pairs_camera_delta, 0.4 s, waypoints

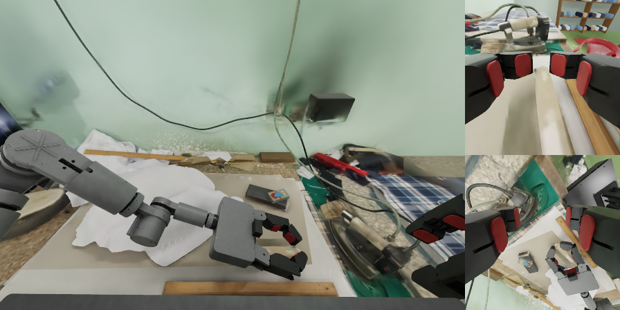R 421 221 348, -12 76 64, -62 45 -65, 106. L 218 298 501, 93 35 12, -12 58 -80, 3. Base. Camera 598, 0 -82 -58

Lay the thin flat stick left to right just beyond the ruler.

R: position x=+0 y=+0 z=+0 | L: position x=+5 y=+15 z=-12 rotation rx=+1.9 ry=+2.7 rz=+1.3 grip=-3 | base forward=+0 left=+0 turn_left=-0.1
